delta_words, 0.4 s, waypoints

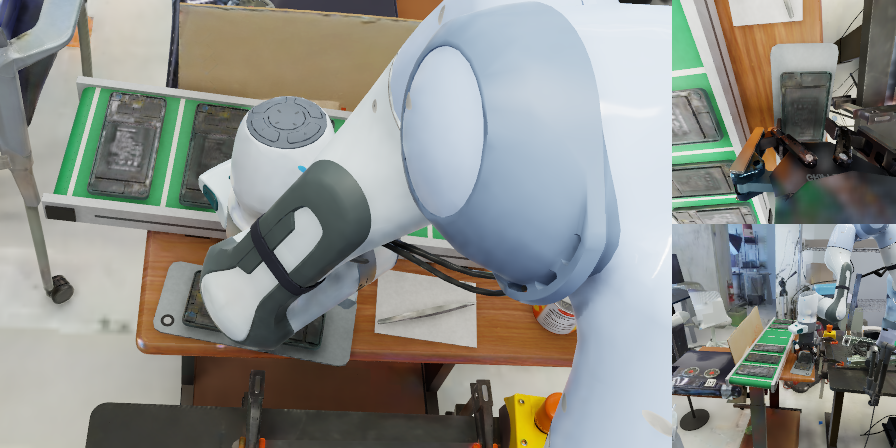R 40 879 466, 0 100 0, -13 0 -99, 75. Camera 893, 13 82 56, 99 -15 0

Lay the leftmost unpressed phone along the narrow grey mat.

R left 1 down 1 away 2 tipaway 0 close 13
